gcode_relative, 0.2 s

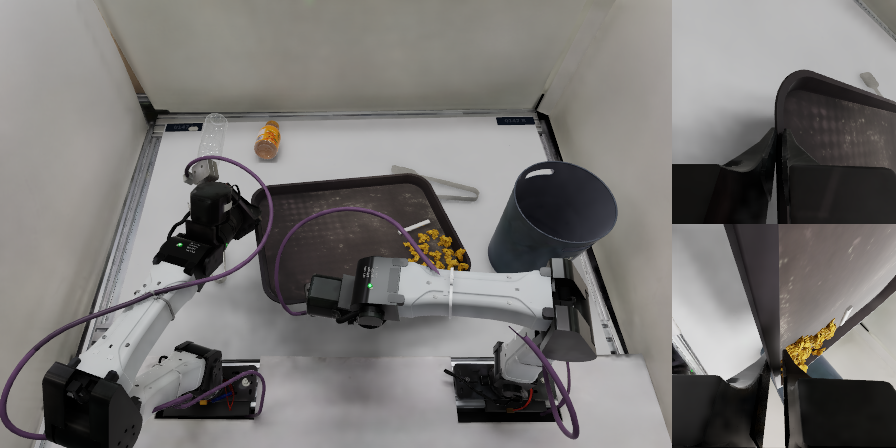R 138 -63 185, 51 -6 -86, 86 11 50, 7. L 312 208 193, 85 -10 -52, 23 -82 53, 8. Camera -179 21 945, 52 2 -86, 0 -100 -2

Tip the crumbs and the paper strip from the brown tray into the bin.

T1 G91 G1 X7.4 Y-1.1 Z25.2 A0.5 B-0.8 C1.5 S0.0
T2 G91 G1 X-0.2 Y3.4 Z28.2 A0.1 B-0.9 C1.6 S0.0
